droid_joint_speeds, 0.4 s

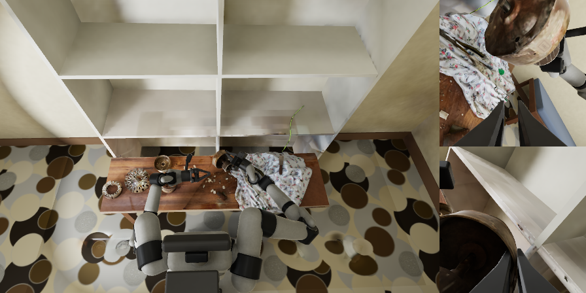R joints -10 61 -30 -111 17 -26 -11, 495 -116 242, 64 77 -1, 67 -55 50, 6. L joints 6 19 -5 -116 49 68 -46, 412 -22 175, 11 -99 -8, -50 -12 86, 13. Camera -121 -45 1342, 51 -3 -86, -4 -100 1

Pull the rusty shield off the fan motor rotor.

[0.03, -0.10, -0.06, -0.16, -0.12, 0.40, 0.48, 1.00, 0.04, -0.38, 0.22, 0.30, 0.32, 0.31, 0.23, 0.66]
